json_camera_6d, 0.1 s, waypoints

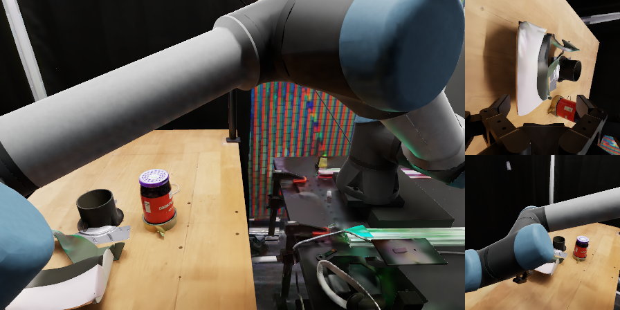R -278 181 383, -14 17 98, -15 -98 15, 85. Camera 471, 0 -89 -46
{"arm": {"position": [-0.278, 0.181, 0.383], "rotation": [-0.979, 0.125, -0.161, -0.149, -0.978, 0.148], "gripper": 0.085}}

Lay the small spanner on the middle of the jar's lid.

{"arm": {"position": [-0.248, 0.162, 0.381], "rotation": [-0.968, 0.159, -0.194, -0.205, -0.947, 0.246], "gripper": 0.085}}
